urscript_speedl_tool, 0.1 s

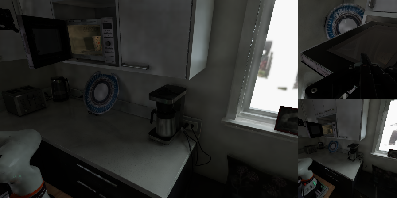R -685 -8 942, 21 65 73, 14 -76 63, 0. Camera 712, 0 37 93, 100 0 0

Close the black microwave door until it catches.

speedl(in_tool([-0.004, 0.007, 0.000, -0.05, 0.00, -0.01]), a=5)
rq_move(255)
